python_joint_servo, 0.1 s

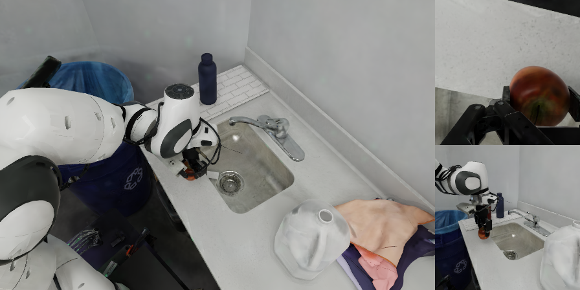R joints 9 -8 5 -147 -1 139 16, 428 103 74, 0 0 -100, 4 100 0, 62. Camera 119 -313 874, 44 42 -79, 69 -72 0
arm.servo_j([0.149, -0.142, 0.087, -2.563, -0.009, 2.419, 0.286])
arm.gripper.move(0.062)

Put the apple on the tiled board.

arm.servo_j([0.198, -0.046, 0.159, -2.449, -0.014, 2.398, 0.430])
arm.gripper.move(0.023)
